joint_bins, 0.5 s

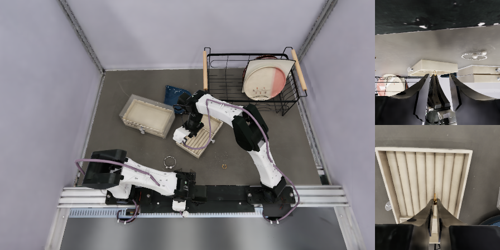R joints 46 128 105 -70 -20 -100, 281 19 48, -30 22 -93, 57 82 1, 7. L joints -95 90 47 -47 -27 92, 89 54 60, 44 -4 -90, 11 99 1, 37. Camera -160 18 946, 48 3 -88, 0 -100 -3

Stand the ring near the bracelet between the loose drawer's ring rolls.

128 129 120 136 128 128 0 128 128 128 128 128 128 109
